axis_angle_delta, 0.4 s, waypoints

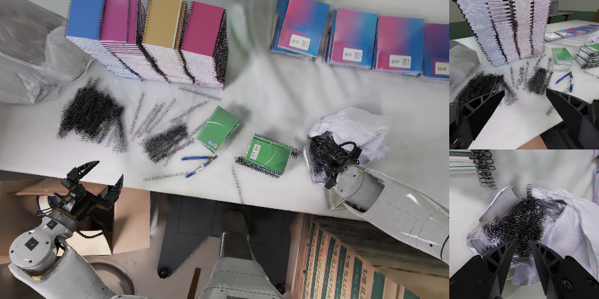R 382 -276 74, 31 -10 -95, 86 -40 32, 28. L 254 424 161, 76 -27 -59, -37 -93 -4, 90. Camera 333 83 931, 4 1 -100, 14 -99 -1

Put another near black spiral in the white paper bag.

right position: -6.6 7.4 11.7; rotation: 0.43 0.20 -0.88 15.7
